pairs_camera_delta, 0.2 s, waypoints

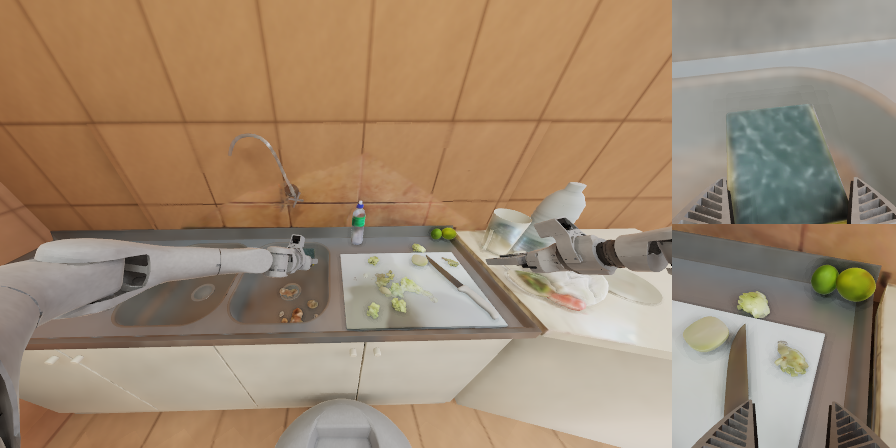R 543 120 630, -15 24 96, 97 -17 19, 50. L -135 168 875, 11 18 98, 99 8 -12, 80. Base. Camera 611, 0 -84 -54

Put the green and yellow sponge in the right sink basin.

R: position x=-28 y=+36 z=-9 rotation rx=-4.3 ry=-5.1 rz=-3.2 grip=-1 | L: position x=-3 y=+30 z=+22 rotation rx=+0.0 ry=+0.0 rz=+0.1 grip=-4 | base forward=+0 left=+0 turn_left=+0.0
